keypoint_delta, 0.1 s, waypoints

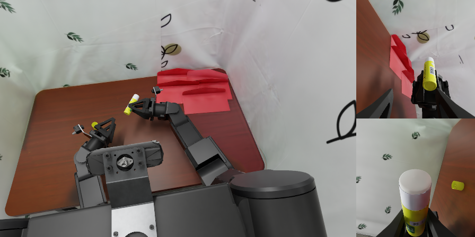R -186 681 493, -99 -9 8, -7 98 20, 24. L -260 704 431, 45 -2 89, 22 -97 -13, 51. Camera 818, 0 84 54, 100 0 0

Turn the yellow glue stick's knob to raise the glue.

R499500499499524506502478497 L531501498475469501510481502
